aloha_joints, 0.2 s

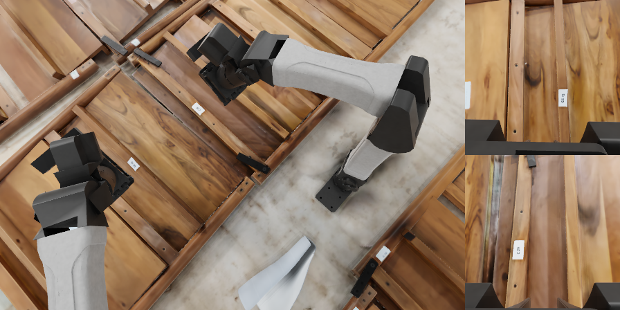R joints 15 101 87 -46 8 12, 400 -239 141, 53 0 -85, 1 -100 0, 33. L joints -31 116 115 -61 -15 -28, 407 112 170, 52 -1 -85, 0 -100 1, 29. Camera 146 -1 753, 20 -20 -96, -73 -69 -1
[-0.546, 2.027, 2.012, -1.069, -0.270, -0.481, 0.39, 0.255, 1.756, 1.521, -0.794, 0.132, 0.208, 0.44]

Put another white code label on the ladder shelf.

[-0.550, 2.026, 1.998, -1.067, -0.287, -0.482, 0.39, 0.255, 1.756, 1.521, -0.794, 0.132, 0.208, 0.45]
